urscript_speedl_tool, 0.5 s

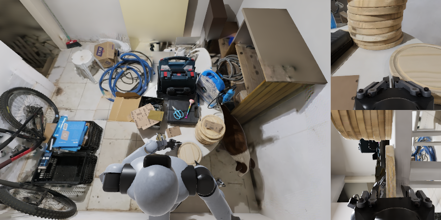R 268 1238 85, -53 0 85, 0 100 -1, 48. L 162 1233 237, 85 50 18, 20 0 -98, 8. Camera 1247, 2 91 41, 100 -2 0

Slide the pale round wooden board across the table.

speedl(in_tool([0.000, 0.000, 0.000, 0.00, 0.00, 0.00]), a=5) # right
rq_move(169) # right
speedl(in_tool([0.030, -0.020, -0.047, 0.02, 0.06, 0.00]), a=5) # left
rq_move(232) # left
